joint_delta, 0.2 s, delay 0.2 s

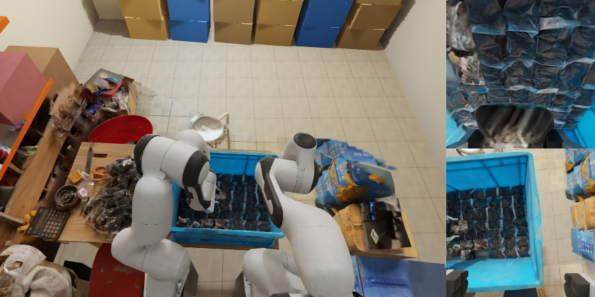R joints -1 -39 -1 -160 1 120 46, 323 -217 479, 0 2 -100, -5 -100 -2, 78. L joints -12 28 -7 -145 -102 149 34, 352 40 166, 3 -59 -80, 100 5 1, 43. Camera -123 -11 1382, 53 3 -85, 11 -99 3

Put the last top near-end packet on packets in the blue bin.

L481712510651393509624493
